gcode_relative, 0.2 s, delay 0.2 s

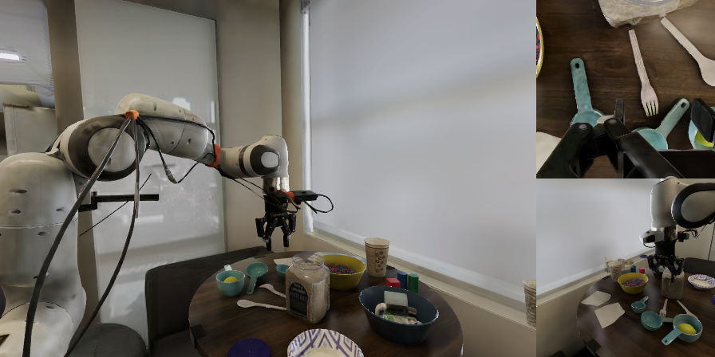R 552 160 154, -1 -8 -100, -99 -11 2, 65. Camera 171 -552 425, 44 89 -7, 90 -44 -2

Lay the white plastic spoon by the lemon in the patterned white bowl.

G91 G1 X-1.1 Y1.3 Z-24.9 A-1.1 B-0.1 C3.6 S64.3
